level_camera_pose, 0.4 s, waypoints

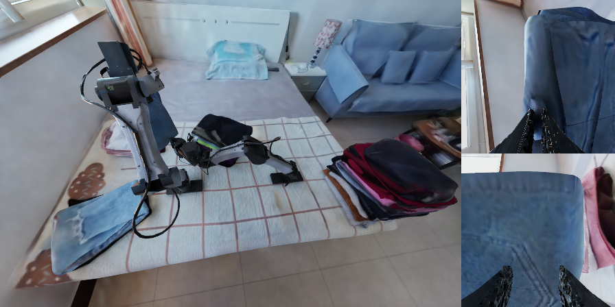R -287 577 451, -77 3 64, 2 100 -2, 40. L -347 295 464, -53 46 71, 40 88 -27, 9. Camera 758, 5 83 55, 100 -6 0
R428644363423503564502600498040 L413574366447546571540588473009

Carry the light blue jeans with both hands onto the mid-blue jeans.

R441644363424509564509600497040 L396564356428534561539592495003
